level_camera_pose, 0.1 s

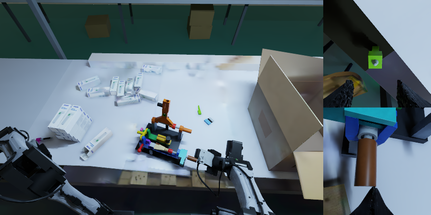R 181 784 302, -54 72 44, 33 -30 89, 0. L -554 771 283, -1 100 0, 68 0 73, 46. Camera 872, -1 78 62, 100 1 0
R545696325446572544533470589000 L361693321499600500568500573046

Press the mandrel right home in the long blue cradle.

R545696326445572543533472590000 L361693321499600500568500573047
